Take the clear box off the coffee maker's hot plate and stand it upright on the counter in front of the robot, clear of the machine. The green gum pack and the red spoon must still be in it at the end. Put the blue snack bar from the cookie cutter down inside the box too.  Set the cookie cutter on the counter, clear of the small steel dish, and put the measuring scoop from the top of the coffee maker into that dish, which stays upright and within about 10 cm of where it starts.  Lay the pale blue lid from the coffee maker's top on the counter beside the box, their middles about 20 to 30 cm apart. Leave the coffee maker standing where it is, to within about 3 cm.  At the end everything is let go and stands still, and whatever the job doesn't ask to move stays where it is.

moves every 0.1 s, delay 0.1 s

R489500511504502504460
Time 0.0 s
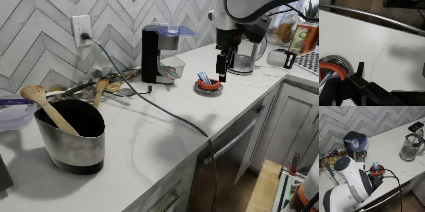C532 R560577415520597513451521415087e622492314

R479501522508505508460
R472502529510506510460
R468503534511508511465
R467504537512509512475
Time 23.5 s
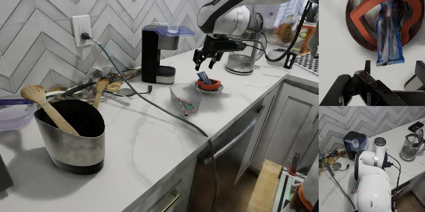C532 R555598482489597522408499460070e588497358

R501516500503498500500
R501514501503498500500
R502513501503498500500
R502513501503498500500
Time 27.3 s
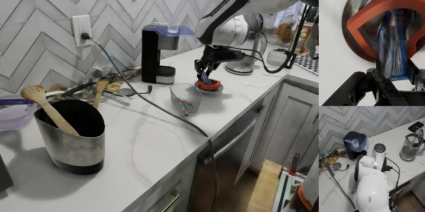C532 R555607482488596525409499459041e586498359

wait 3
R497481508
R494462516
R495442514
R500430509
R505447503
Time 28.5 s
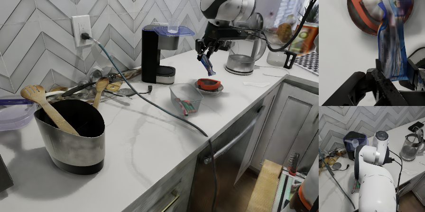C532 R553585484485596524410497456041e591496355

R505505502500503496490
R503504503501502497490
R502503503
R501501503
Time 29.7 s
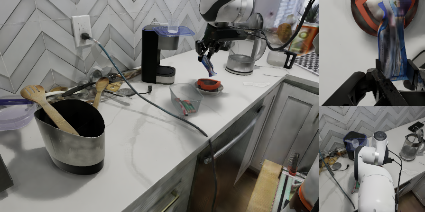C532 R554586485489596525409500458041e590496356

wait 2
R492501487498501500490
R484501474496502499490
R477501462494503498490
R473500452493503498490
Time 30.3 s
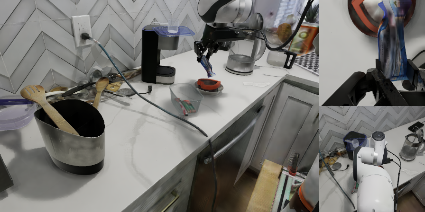C532 R552587483490596525409501460041e590496355

R473498446492503499490
R475496444491503499490
R486495456493503500490
R487495456493503500490
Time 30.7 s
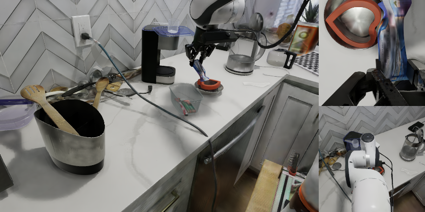C532 R542588472493598520408501462041e591494352

R486496454493503499490
R482497449492503498490
R478497445492503498490
R477496444492504498490
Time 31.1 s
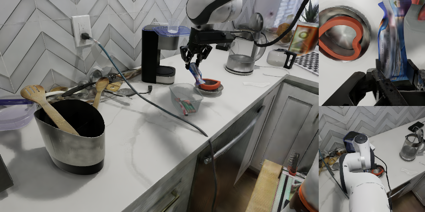C532 R536589462495599515406501465041e592493348

R479496445491504498490
R482506449492503498490
R485516453493503498490
R492518463494503498490
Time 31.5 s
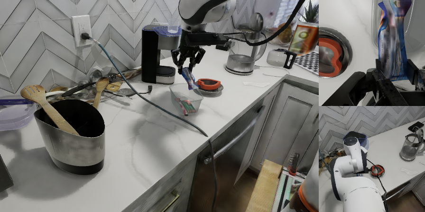C532 R528590449497600509405500467041e593492346

R498524474495502498490
R502526485497501499490
R503527492
R501521495
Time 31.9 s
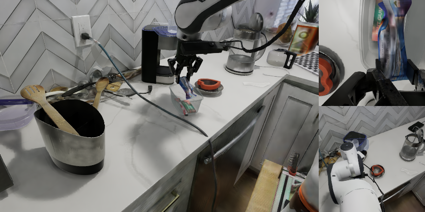C532 R526596442499600505405500469041e592492345

R500519496
R499516497
R499515497
R499514496
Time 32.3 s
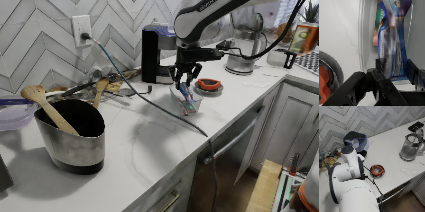C532 R527603442500600506405502468040e591493346

R499513496
R498511496
R498511496
R498510496
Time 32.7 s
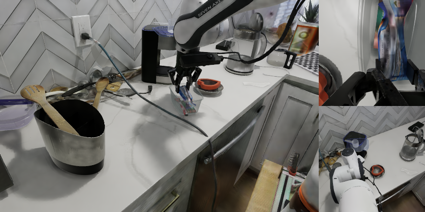C532 R527607442500600506405502468040e589493347

R498508496
R497505496498501502490
R497503496498501502490
R497501496498501503490
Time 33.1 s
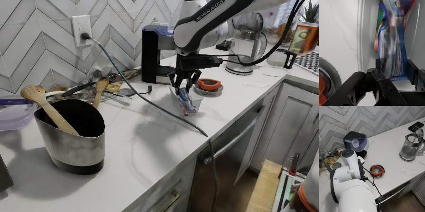C532 R527609442501600506405503468040e588494348

R497501496498501503490
R497501496498501503490
R498501497
R500500498
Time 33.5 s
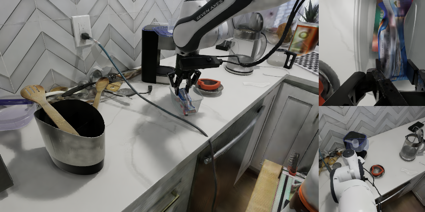C532 R527609441499600505405501470040e588494348

hold
hold
hold
hold
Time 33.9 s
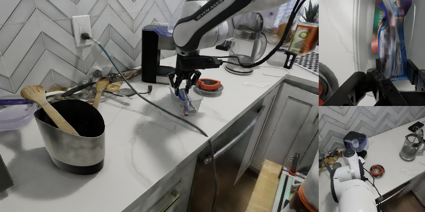C532 R527609441498600504405500470040e588494348

hold
hold
hold
R500499499500500500514
R500499499500500500512
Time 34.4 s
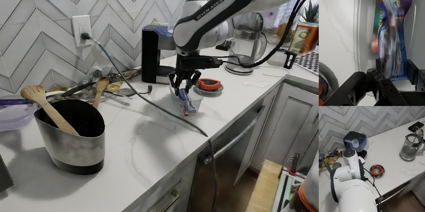C532 R527609441498600504405500469040e588494348

R500499499500500500512
R500499499500500500507
hold
hold
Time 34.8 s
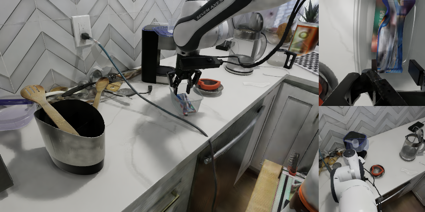C532 R526609441498600504405500469052e589494348

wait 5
R500478500
R500456500
R511447512501502499500
R523446524502503499500
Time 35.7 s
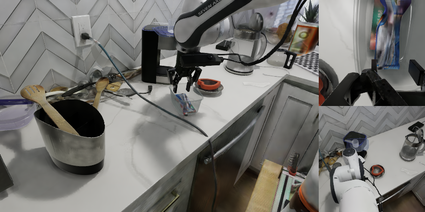C532 R526604441497600505405498469053e590493347

R534464534503505498500
R540483539502505497500
R540497540502504496500
R538503540501504496500
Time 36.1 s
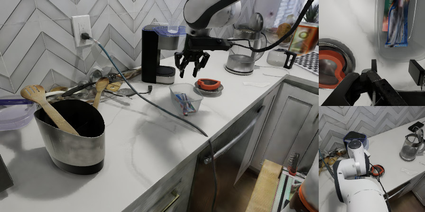C532 R533592449494599508404497473053e595492345

R534505543502504496500
R530506543502504497500
R521505536502502497500
R516505533502502498500
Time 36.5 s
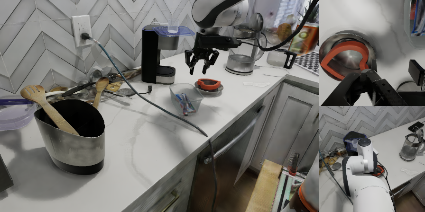C532 R544593458496599510403498477053e595492347

R512505530
R511504529502502499500
R511504527
R509504525
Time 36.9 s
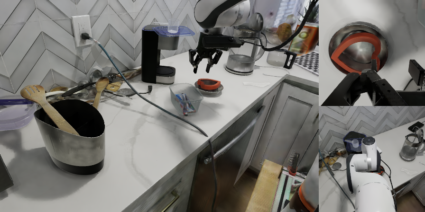C532 R549593464497599511402499479053e594493349

R507504522501501499500
R506503521
R506503520501501499500
R506503520
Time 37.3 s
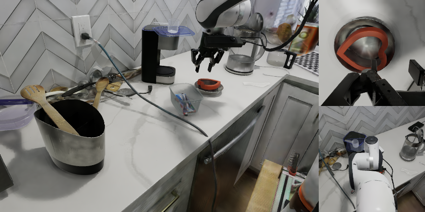C532 R551594467497599512402499480053e593494351

R506503519501501499500
R504503517
R502503514
R500503513
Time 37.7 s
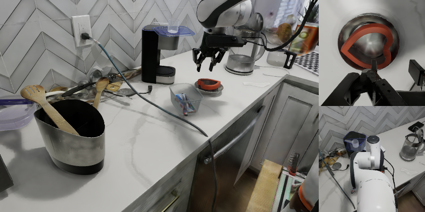C532 R553594469497599513402499481053e592494352

R499503512
R499503512
R500503512
R500503510
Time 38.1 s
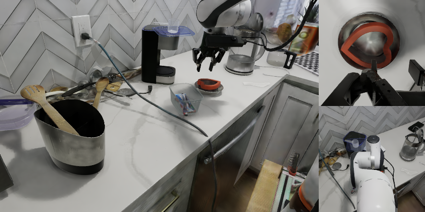C532 R553594470497599513402499481053e592494352

R500503508
R499501504
hold
hold
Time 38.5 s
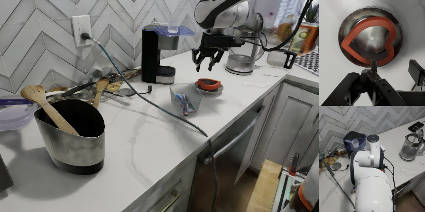C532 R553595472498599513402500481053e590495354

R500498498
R500499497
R500499497
R500499497
R500499497
R500499497
R500499497
R500499497
R500499497
R500499497
R500500497
R500500496
